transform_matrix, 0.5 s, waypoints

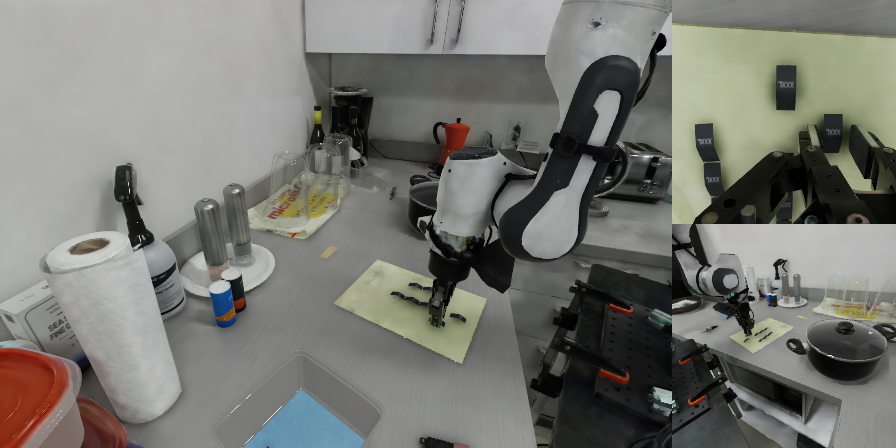R 410 127 19, 0 0 -100, -14 99 0, 28. Camera 259 645 495, 56 -69 -47, -77 -63 1
matrix: -0.990 -0.144 0.003 0.410 -0.144 0.990 -0.002 0.127 -0.002 -0.003 -1.000 0.019; gripper: 0.028

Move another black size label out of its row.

matrix: -0.989 -0.147 0.000 0.432 -0.147 0.989 0.000 0.119 0.000 0.000 -1.000 0.069; gripper: 0.038
